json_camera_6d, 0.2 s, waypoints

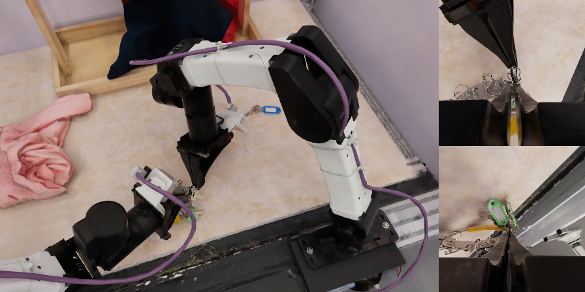R -42 69 708, 13 84 52, 74 26 -61, 2. L -75 101 681, 63 -51 59, 76 55 -34, 6. Camera 724, -1 -52 -85
{"right": {"position": [-0.042, 0.069, 0.708], "rotation": [0.655, -0.472, 0.591, 0.744, 0.264, -0.614], "gripper": 0.002}, "left": {"position": [-0.075, 0.101, 0.681], "rotation": [0.152, -0.664, -0.732, 0.762, 0.551, -0.340], "gripper": 0.006}}

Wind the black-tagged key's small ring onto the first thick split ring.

{"right": {"position": [-0.042, 0.068, 0.698], "rotation": [0.693, -0.527, 0.492, 0.696, 0.312, -0.647], "gripper": 0.000}, "left": {"position": [-0.074, 0.098, 0.679], "rotation": [0.146, -0.661, -0.736, 0.773, 0.541, -0.333], "gripper": 0.000}}
